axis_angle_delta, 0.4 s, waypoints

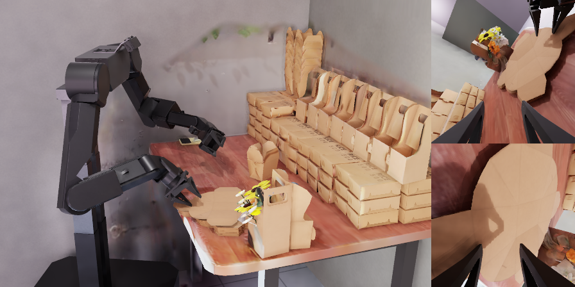R 325 -137 49, 71 6 -70, 70 2 71, 45. L 381 112 141, 36 -93 -13, -55 -10 -83, 44. Camera 563 -1705 835, -10 93 -34, 99 10 0

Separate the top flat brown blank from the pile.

right position: -3.0 -0.2 1.0; rotation: -0.93 0.36 0.08 0.8; gripper: 4.5
left position: 0.0 0.0 0.0; rotation: 0.61 0.29 0.74 0.1; gripper: 4.3
